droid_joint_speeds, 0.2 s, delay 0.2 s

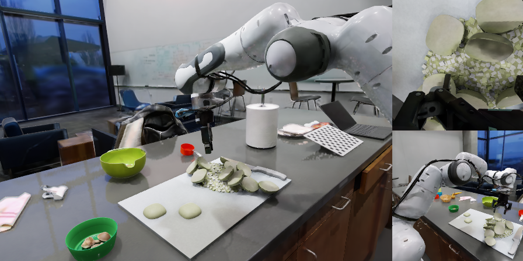R joints 3 40 -17 -72 13 98 124, 667 -97 111, -23 8 -97, 63 -75 -21, 81. Camera 51 507 429, 73 -64 -26, -67 -74 -4

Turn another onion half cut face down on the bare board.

[0.02, 0.13, 0.03, -0.01, 0.02, 0.12, 0.07, 0.08]
